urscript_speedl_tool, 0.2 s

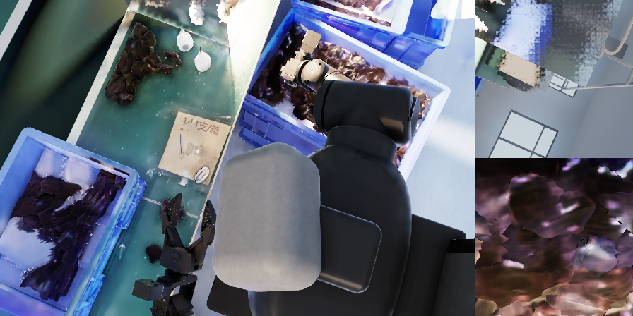R 199 1288 580, 10 95 30, 90 4 -43, 44. L -98 879 107, 19 -20 96, 88 -41 -26, 73. Camera 1084, 0 98 22, 100 0 0

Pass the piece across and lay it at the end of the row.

speedl(in_tool([-0.046, 0.011, -0.209, 0.33, -0.50, -0.18]), a=5) # right
rq_move(164) # right
speedl(in_tool([0.000, 0.000, 0.000, 0.00, 0.00, 0.00]), a=5) # left
rq_move(52) # left
